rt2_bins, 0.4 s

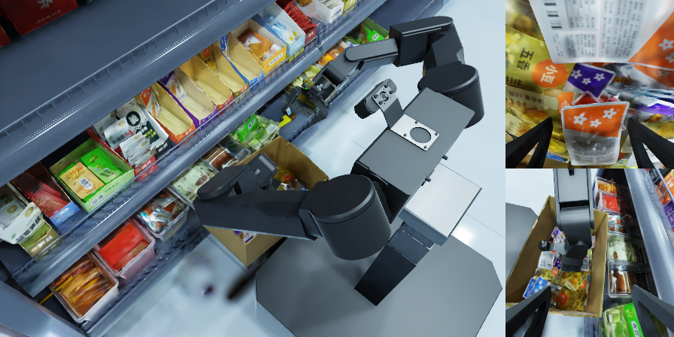R 345 -120 560, 16 78 -60, 96 1 28, 83. L 339 35 263, -9 -4 -100, -3 100 -4, 76. Camera -86 559 1455, 38 -42 -83, -74 -67 0

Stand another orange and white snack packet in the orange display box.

0 128 128 128 128 128 128 42 129 129 129 129 129 129 74
